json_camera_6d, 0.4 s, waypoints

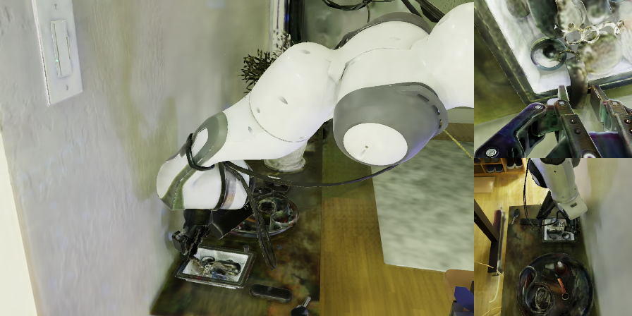R -114 224 1047, -25 83 50, -55 30 -78, 29. Camera 622, 0 -93 -36
{"arm": {"position": [-0.114, 0.224, 1.047], "rotation": [0.795, 0.470, -0.384, -0.553, 0.301, -0.777], "gripper": 0.029}}

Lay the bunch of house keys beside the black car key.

{"arm": {"position": [-0.116, 0.224, 1.048], "rotation": [0.791, 0.477, -0.385, -0.556, 0.296, -0.776], "gripper": 0.029}}
